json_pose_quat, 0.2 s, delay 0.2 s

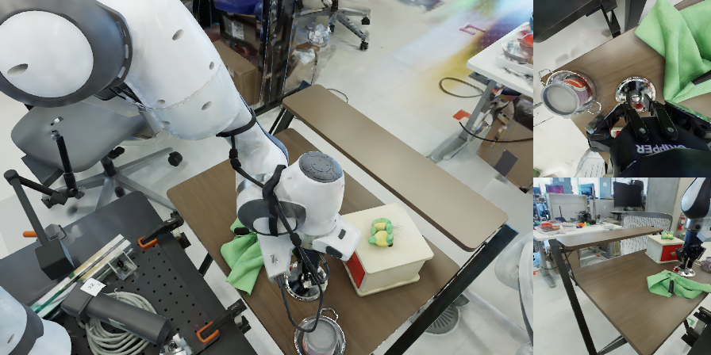R 522 -130 32, -1 -2 -100, 36 93 -2, 36. Camera 224 -409 806, 38 54 -75, 82 -57 0
{"arm": {"position": [0.522, -0.130, 0.032], "rotation": [0.004, -0.181, -0.983, 0.011], "gripper": 0.036}}

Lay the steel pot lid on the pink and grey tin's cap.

{"arm": {"position": [0.525, -0.131, 0.020], "rotation": [0.001, -0.179, -0.984, 0.005]}}
